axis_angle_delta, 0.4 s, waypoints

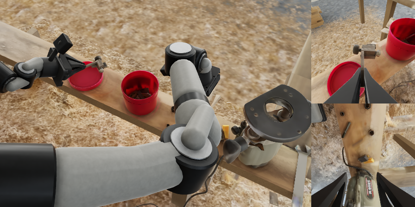R 537 -232 155, 4 -15 -99, 100 -6 5, 49. L 500 148 125, 76 -43 -49, -52 -85 -7, 5. Camera -14 -384 921, 51 27 -82, 47 -88 0

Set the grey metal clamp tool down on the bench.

right position: -0.5 -3.0 -4.3; rotation: -0.29 0.00 0.96 21.2; gripper: 5.0
left position: 0.8 13.2 -4.3; rotation: -0.95 0.31 0.06 2.5; gripper: 0.0
